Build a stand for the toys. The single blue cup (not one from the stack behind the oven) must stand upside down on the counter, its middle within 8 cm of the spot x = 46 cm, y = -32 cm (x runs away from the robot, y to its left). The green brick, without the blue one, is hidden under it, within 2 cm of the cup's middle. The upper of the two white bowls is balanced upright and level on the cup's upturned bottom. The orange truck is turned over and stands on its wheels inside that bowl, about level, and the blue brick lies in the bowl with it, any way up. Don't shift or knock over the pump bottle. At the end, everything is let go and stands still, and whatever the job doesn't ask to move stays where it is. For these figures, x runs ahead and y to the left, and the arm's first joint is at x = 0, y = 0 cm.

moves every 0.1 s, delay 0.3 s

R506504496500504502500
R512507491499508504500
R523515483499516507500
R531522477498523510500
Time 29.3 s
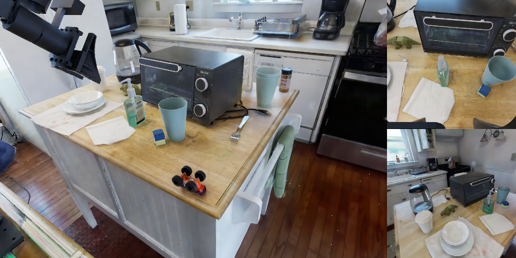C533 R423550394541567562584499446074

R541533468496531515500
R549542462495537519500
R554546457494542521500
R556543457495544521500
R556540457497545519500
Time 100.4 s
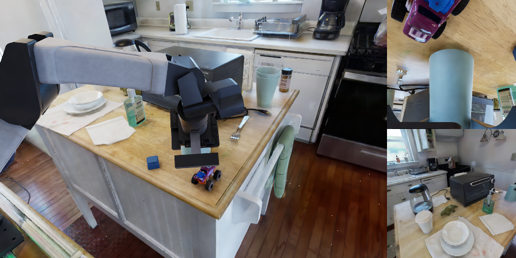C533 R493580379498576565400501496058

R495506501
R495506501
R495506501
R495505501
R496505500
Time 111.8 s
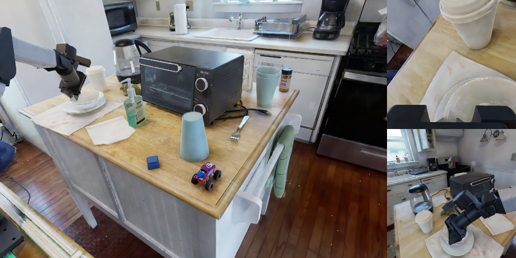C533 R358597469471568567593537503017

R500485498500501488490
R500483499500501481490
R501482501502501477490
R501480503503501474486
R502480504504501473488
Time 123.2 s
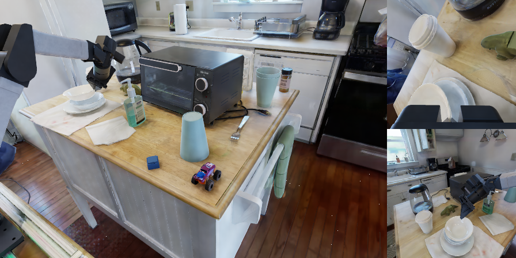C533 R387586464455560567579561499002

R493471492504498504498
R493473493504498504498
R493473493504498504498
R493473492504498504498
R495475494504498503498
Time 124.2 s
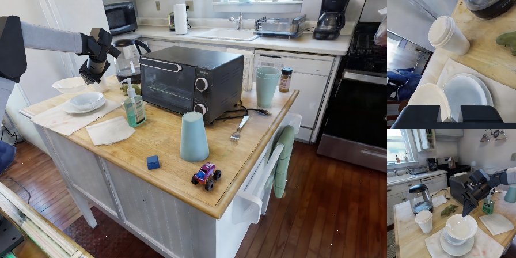C533 R383577460450555567575566502002

R501504501
R501503501
R501504501
R501503501
R501503501
R501503501
R501503501
R501503501
R501503501
R501503501
R501503501
R501503501
R501503501
R505498496500501500498
R509494491500503500498
R517486481500506500498
R523474472500508500498
R531453464503510499498
R536439459505512498498
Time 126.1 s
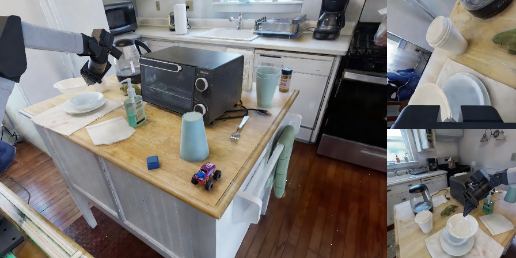C533 R385579458450556566574567499002

R539436453505513498498
R539440450504514499498
R539447449502514499498
R538451449501514499498
R539454449502514499498
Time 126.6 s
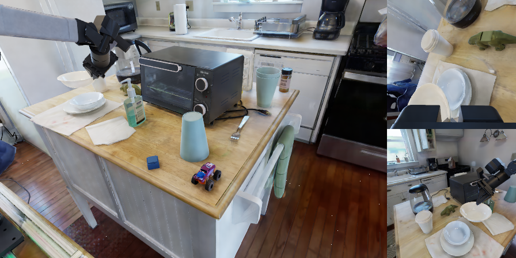C533 R401565443462556574573567487002

R541454450503514498498
R545456450504514497498
R546456451505513496498
R549458452506513494498
R549461452507512493498
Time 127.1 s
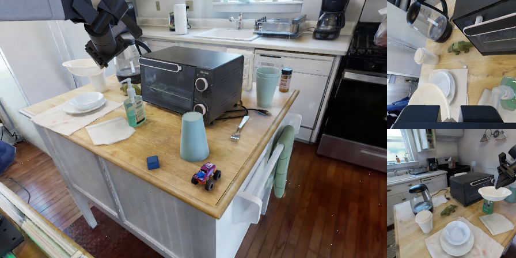C533 R421550422480559578566568466002

R550470453506512493498
R550477454506512494498
R552488457505512494498
R553498459504512496498
R556511463503512497498
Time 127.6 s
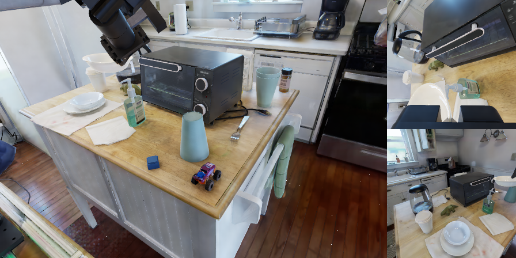C533 R447543400501559581555567450002

R558519466502512498498
R557523467502512499498
R556525467502512499498
R553522468502512499498
R550519470501512500498
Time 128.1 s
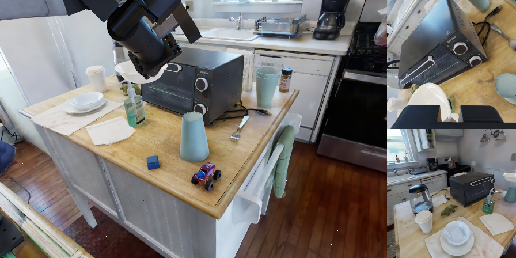C533 R472547382523557579545566440002

R543516476501510500498
R538513481501509499498
R526513488501506499498
R517513493501504499498
R509512498
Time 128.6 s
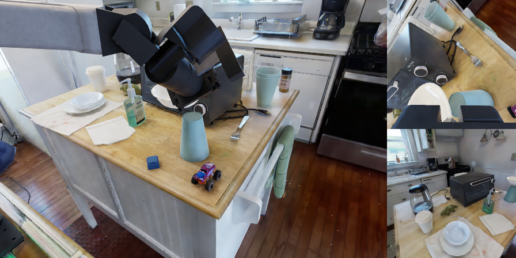C533 R493559368536557574534566433002

R502514500
R498519501500501503498
R497519501500500504498
R497513501500500503498
R498509501
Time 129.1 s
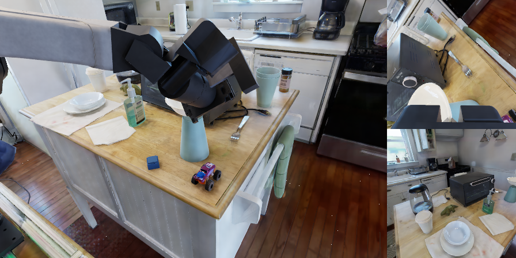C533 R500563365541555573533565432002

R497509501
R497508501
R497508501
R498507501
R498505501
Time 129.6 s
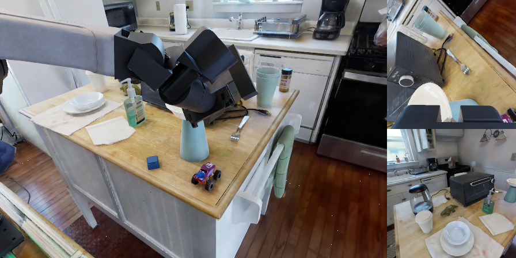C533 R500565365541555573533566432002

R499503501
R499503501
R500502501
R500502501
hold
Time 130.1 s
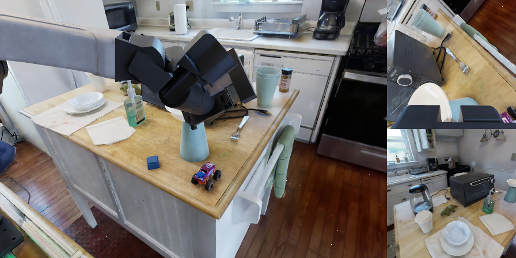C533 R499567365540556573532566432002

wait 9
R499498503
R499498506
R500500505
R500502504
R499503504
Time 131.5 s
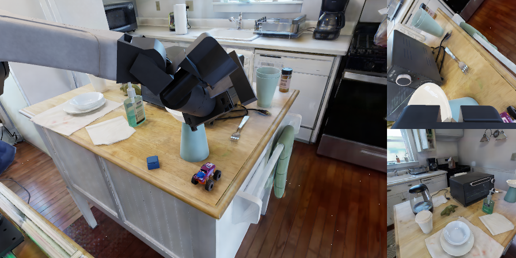C533 R499567365540556573531566432002

R498503504
R498503503
R499502502
R499502501
hold
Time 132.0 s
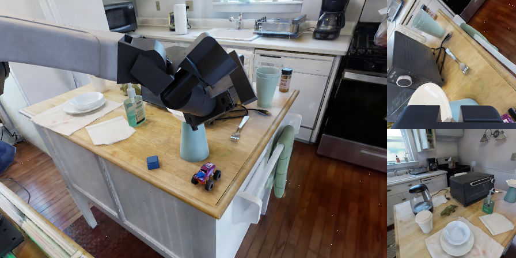C533 R500567366541555573531566432002

hold
hold
hold
hold
R500501500500501500540
R499500500500500500540
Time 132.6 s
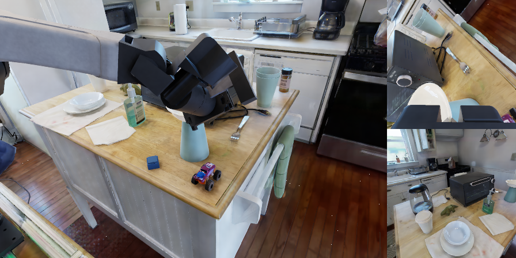C533 R499568366540555573531566432002

R499500500500500500536
R500499500500500499514
hold
hold
R500497500
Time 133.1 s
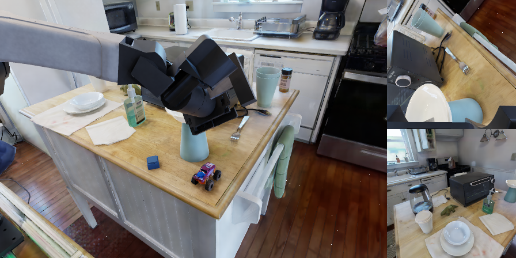C533 R499568366540556573530567432047

R498492495
R495488491
R492481485
R489474482
R490470470499498493500
R492468462498497490500
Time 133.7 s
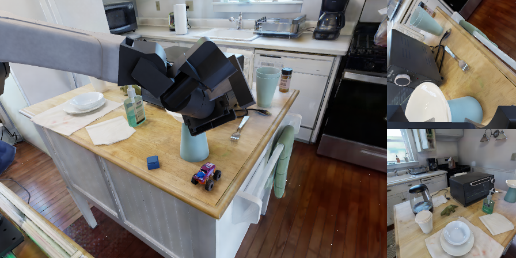C533 R498569366539557572529567432046

R495481456495493484500
R498493455492490480500
R499507462489485475500
R497519470486482473500
R498528478483479469505
